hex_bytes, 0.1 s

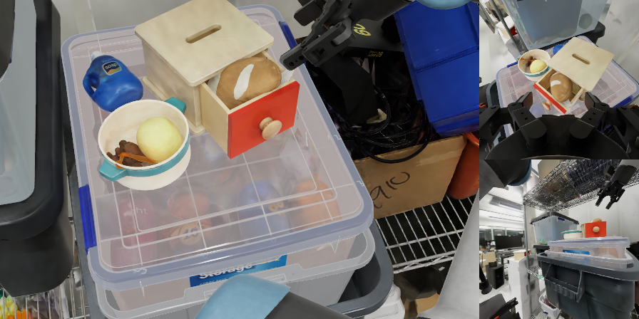R 70 534 627, -67 73 13, 24 4 97, 85. Camera 968, 0 78 63, 100 0 0

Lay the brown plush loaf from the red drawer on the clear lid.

7FC8117FF8018097EF004
